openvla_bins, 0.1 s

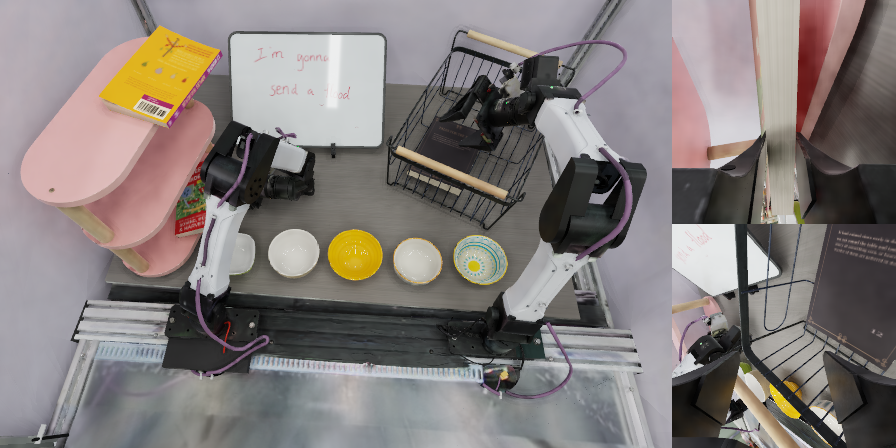R 277 -221 899, -53 -15 83, 67 52 53, 81. L -282 -73 969, -94 -11 32, 24 43 87, 21. Camera 887, 0 -46 -89

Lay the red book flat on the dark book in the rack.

120 127 118 128 119 123 229 129 127 125 128 129 127 0
